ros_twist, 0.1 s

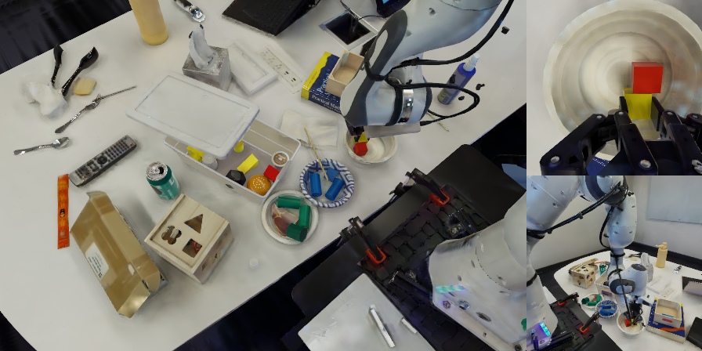R 400 -181 39, 0 0 -100, 51 86 0, 29. Camera 151 400 896, 35 -28 -89, -63 -78 0

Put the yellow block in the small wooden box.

twist: {linear: {x: 0.019, y: -0.005, z: 0.221}, angular: {x: 0.00, y: 0.00, z: 0.07}}
gripper: {position: 0.000}
